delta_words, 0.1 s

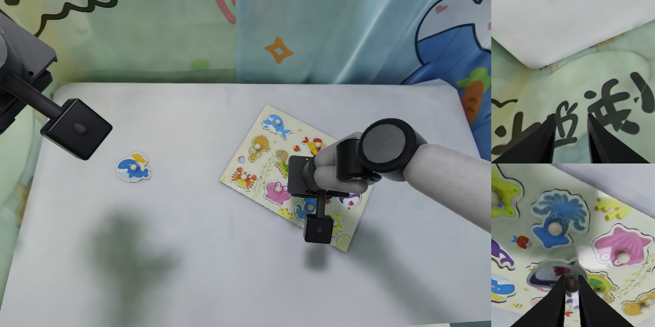R 155 550 179, 5 99 13, -100 4 8, 11. L -243 294 184, -37 91 19, -45 0 -89, 27. Camera 607, 6 93 38, 100 -6 0

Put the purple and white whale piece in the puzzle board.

R right 34 down 1 away 4 tipaway 1 ccw 5 tipright 1 close 11 L right 0 tipaway 0 open 1
